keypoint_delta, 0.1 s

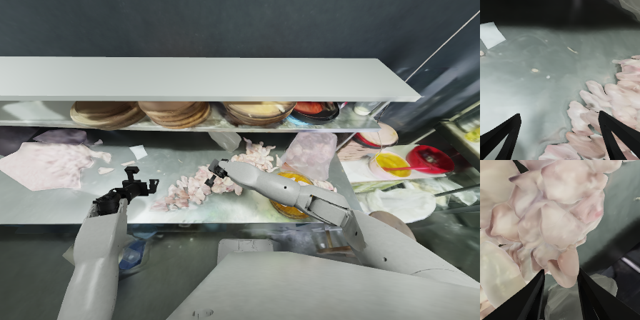R -137 715 369, -33 86 39, -79 -48 39, 37. L -460 639 261, -1 71 71, 100 1 0, 89. Base. Head 0 58. Camera 822, 1 85 52, 100 -1 0

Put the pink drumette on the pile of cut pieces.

R500500499508505496491495504 L500500500500500500500500500 B500500500 E500500
